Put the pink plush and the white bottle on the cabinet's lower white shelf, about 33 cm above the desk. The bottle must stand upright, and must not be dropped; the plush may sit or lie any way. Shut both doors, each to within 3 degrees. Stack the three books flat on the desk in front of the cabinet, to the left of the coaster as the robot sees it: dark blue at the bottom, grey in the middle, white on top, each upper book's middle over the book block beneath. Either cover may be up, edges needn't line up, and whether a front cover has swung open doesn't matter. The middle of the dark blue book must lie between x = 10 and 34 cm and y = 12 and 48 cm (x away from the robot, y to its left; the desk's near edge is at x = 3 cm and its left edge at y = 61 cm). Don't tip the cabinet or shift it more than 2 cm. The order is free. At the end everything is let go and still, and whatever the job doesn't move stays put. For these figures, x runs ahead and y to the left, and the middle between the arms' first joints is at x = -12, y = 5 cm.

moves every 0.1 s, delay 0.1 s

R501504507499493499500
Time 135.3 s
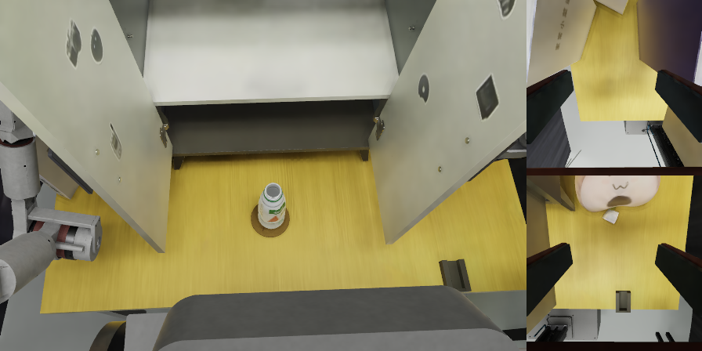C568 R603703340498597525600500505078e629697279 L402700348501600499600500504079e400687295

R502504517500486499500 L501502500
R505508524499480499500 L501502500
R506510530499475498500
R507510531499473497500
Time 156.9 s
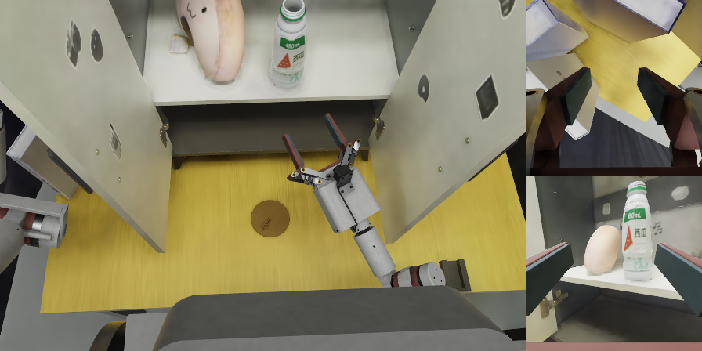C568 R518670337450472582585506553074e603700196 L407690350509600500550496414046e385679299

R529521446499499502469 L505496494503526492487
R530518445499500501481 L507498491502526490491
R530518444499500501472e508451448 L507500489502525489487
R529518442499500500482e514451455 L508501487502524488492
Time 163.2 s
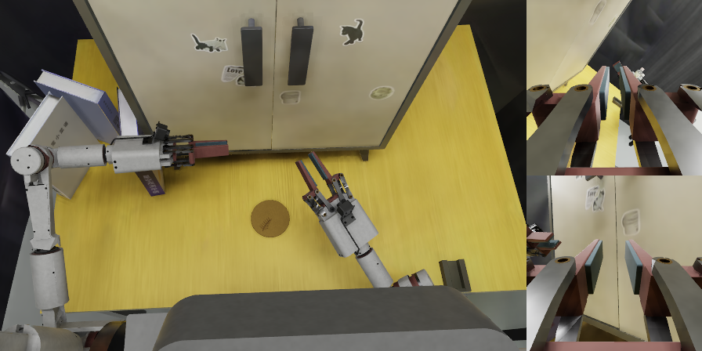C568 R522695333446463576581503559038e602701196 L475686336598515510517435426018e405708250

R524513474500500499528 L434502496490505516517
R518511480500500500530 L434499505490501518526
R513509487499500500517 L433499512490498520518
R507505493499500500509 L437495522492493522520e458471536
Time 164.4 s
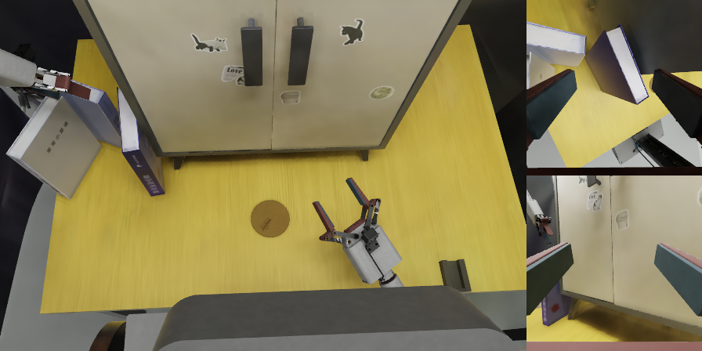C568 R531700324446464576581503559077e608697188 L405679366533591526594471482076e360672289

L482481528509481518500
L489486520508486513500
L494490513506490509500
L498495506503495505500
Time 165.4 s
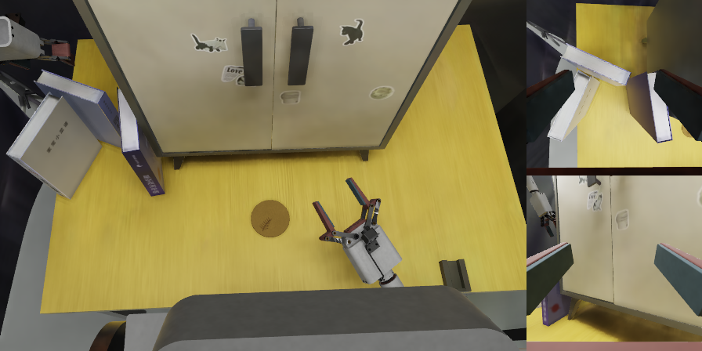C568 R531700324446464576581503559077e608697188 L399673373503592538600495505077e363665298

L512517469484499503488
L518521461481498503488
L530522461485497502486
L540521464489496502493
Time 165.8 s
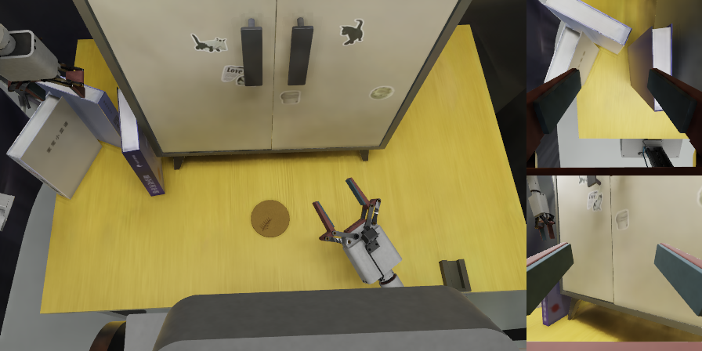C568 R531700324446464576581503559077e608697188 L407682358499599515599499510064e372667302

L544517472494496501500e545522504
L545512481499495499500e545522501
L535508487501496499500
L524505493502497499500
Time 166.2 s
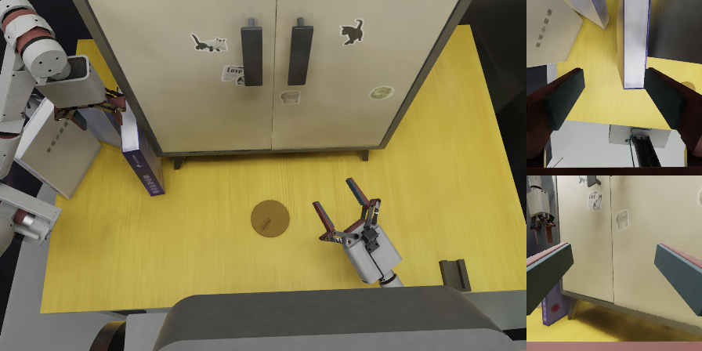C568 R531700324446464576581503559077e608697188 L425687349498599510599500517061e386674304

L512502497
L503500499
L500500500
hold
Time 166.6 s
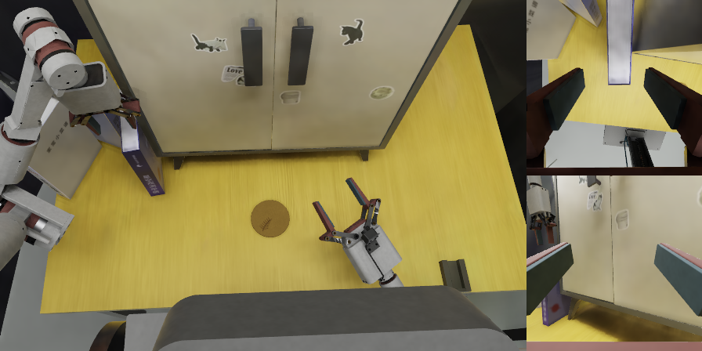C568 R531700324446464576581503559077e608697188 L427688348498599511598500519061e389676304

L504507501
L508513502499500501500
L504527501
L500538501
L499536499
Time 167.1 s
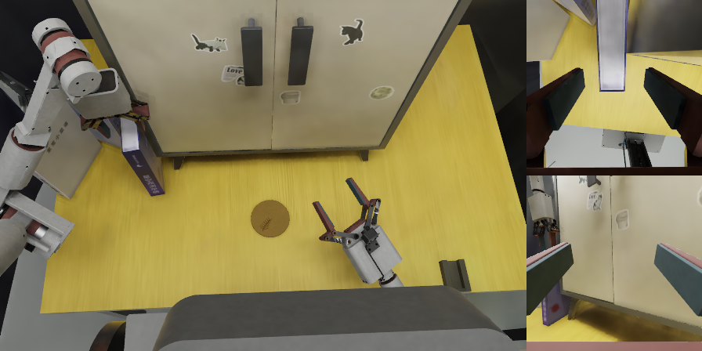C568 R531700324446464576581503559077e608697188 L430698350498599511598500519061e388679300

L499530499
L499525500
L499522499e499512486
L499512499500500500460e502508491
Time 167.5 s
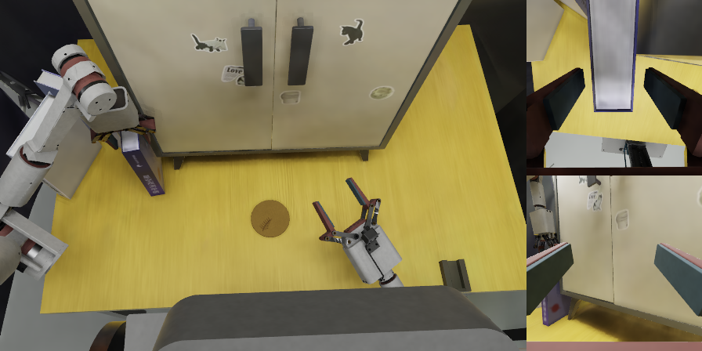C568 R531700324446464576581503559077e608697188 L429710350497599510598501519061e385684294

L500504499500500500460
L500500500500500500460
L500500500500500500464
L500500500500500500464
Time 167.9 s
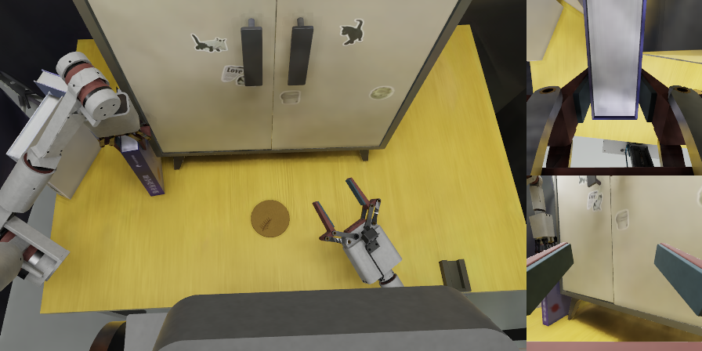C568 R531700324446464576581503559077e608697188 L429711349497599510598501519037e385685293

L500500500500500500464
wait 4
L493490496497503499490
L487481491493506499490
L481469487489509498490
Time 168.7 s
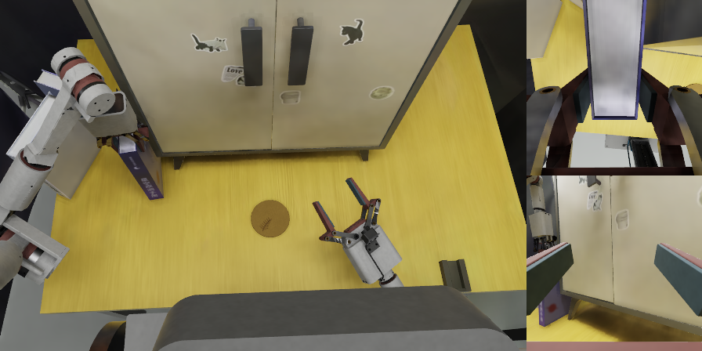C568 R531700324446464576581503559077e608697188 L427708346499600504599501514037e384683294

L474460483486512497490
L469472477487511489490
L467487470488509481490
L473505469491505476490e482522465
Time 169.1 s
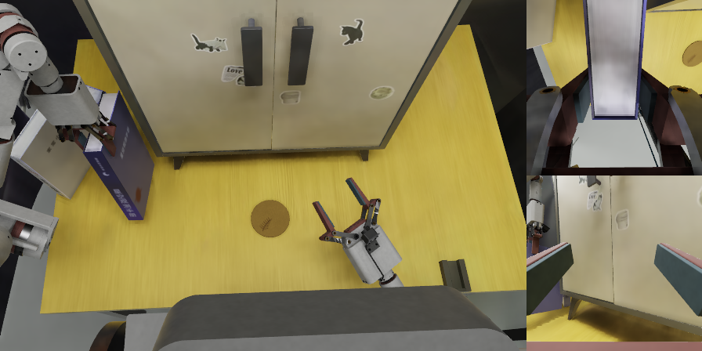C568 R531700324446464576581503559077e608697188 L415696335515597483599485497037e380681293

L481519470494503474490e487529454
L493527473497500472490
L502530477499499472490
L504533476501497473490
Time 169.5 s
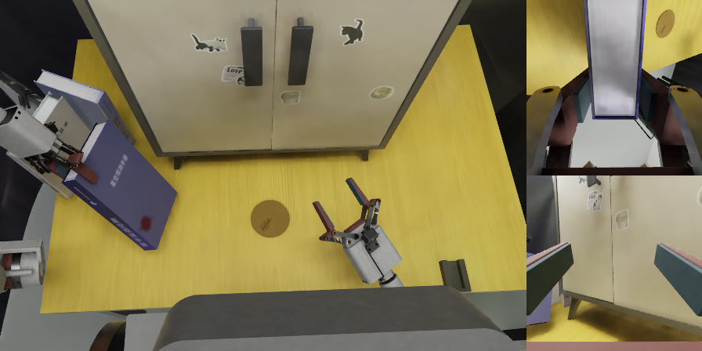C568 R531700324446464576581503559077e608697188 L411706324552583480584446495037e377693273

L507536473501495473490
L507540470502493473490
L507541468502491474490
L507541467502490474490e530518442
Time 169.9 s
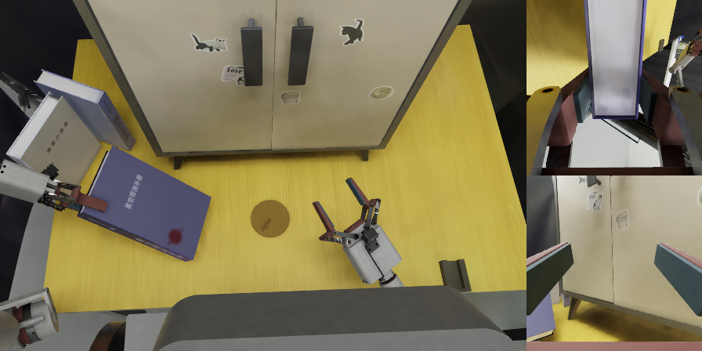C568 R531700324446464576581503559077e608697188 L415722313583556491556417498037e384704248

L507541468503490474490e530513451
L508540469502489480490
L509540469501488486490
L507533477501491491490
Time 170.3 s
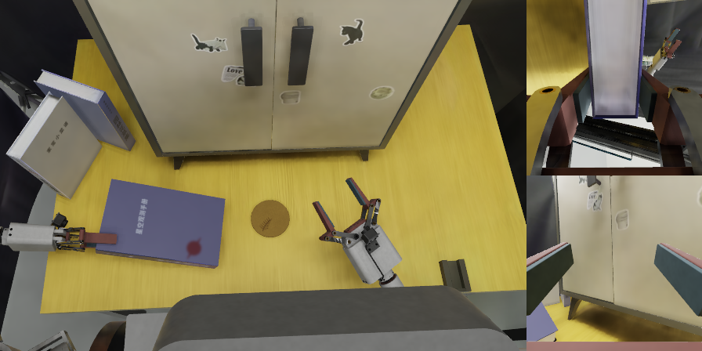C568 R531700324446464576581503559077e608697188 L419739301596528508528404500037e395708230

L504526485500494495490
L501522493501497496490
L498521497501499495490
L497518499500500494490
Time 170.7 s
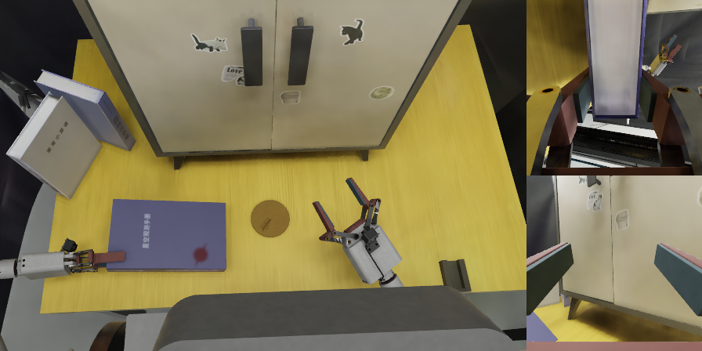C568 R531700324446464576581503559077e608697188 L420750297597521515521402501037e398709224

L497515500500500495490
L498508501
hold
hold
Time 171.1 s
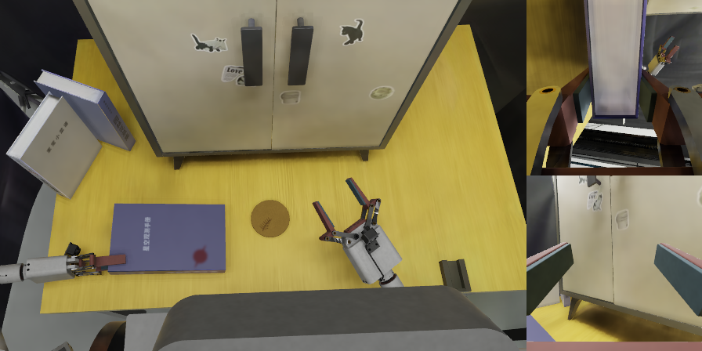C568 R531700324446464576581503559077e608697188 L419754297598516515516401502037e396709226

hold
L505495501501500503526
L508492501501500506526
L507500500500500511529
L504507500500500516512
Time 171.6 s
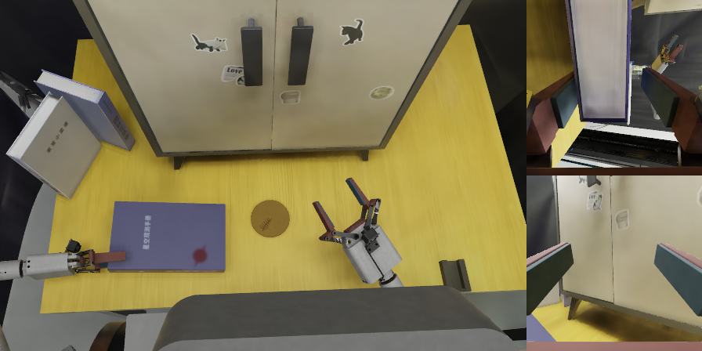C568 R531700324446464576581503559077e608697188 L421752298595526515526404500064e399709223

L498510499500500520512
L493512499500499522509
L480507500500499512507
L468501500
